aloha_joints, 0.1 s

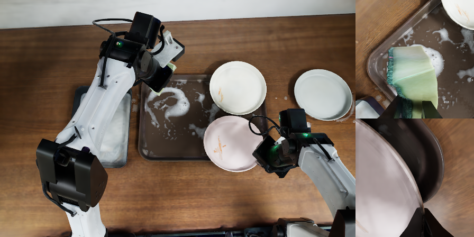R joints -3 78 38 -45 -15 44, 216 -215 39, 10 25 -96, -69 -68 -25, 3. L joints -21 114 108 -62 10 23, 428 57 183, 28 -28 -92, -70 -72 1, 17. Camera 31 25 892, 36 -1 -93, -4 -100 -1
[-0.366, 1.987, 1.891, -1.086, 0.171, 0.395, 0.18, -0.052, 1.358, 0.655, -0.779, -0.257, 0.770, 0.03]

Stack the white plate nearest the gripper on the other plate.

[-0.366, 1.987, 1.891, -1.086, 0.171, 0.395, 0.00, -0.045, 1.314, 0.727, -0.891, -0.255, 0.774, 0.00]
